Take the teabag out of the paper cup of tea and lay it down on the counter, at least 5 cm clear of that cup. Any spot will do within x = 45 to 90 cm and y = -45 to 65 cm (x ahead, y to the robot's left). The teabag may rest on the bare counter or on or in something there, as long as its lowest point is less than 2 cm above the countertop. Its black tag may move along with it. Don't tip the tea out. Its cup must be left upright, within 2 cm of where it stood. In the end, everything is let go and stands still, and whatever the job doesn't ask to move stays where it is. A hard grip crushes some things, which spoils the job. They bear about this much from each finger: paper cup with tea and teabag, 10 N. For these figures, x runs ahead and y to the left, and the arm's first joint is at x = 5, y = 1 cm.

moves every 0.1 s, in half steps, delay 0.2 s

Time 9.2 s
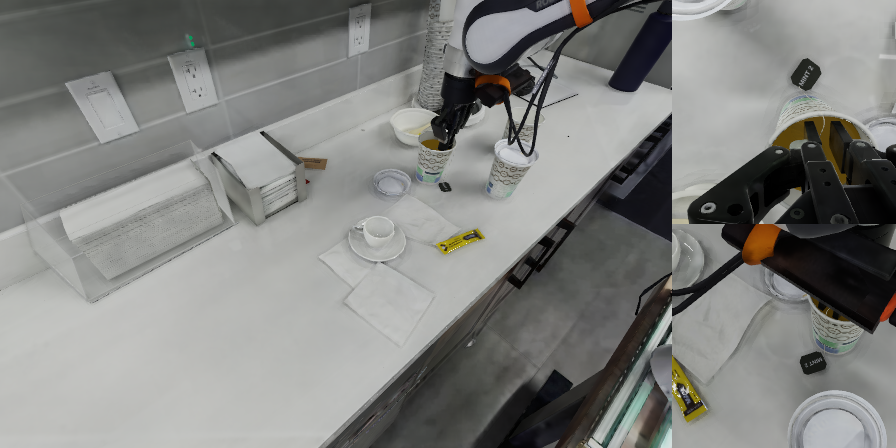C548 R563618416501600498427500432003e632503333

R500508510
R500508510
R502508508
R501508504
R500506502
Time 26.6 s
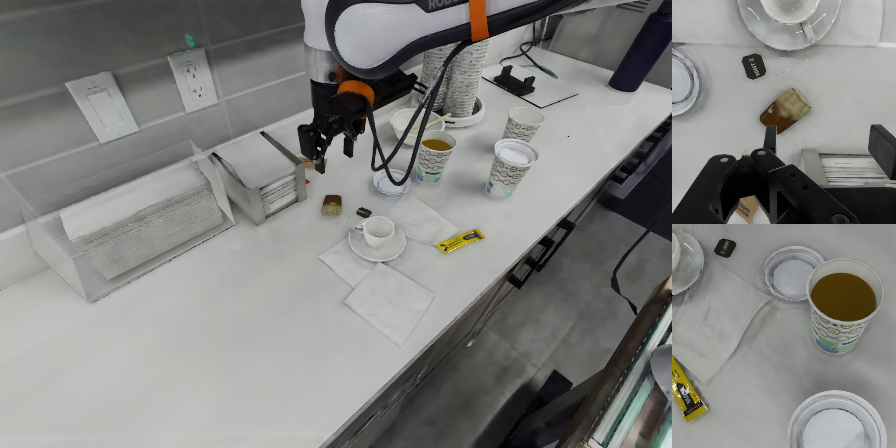C548 R499604382500600500427500432070e605518331

done
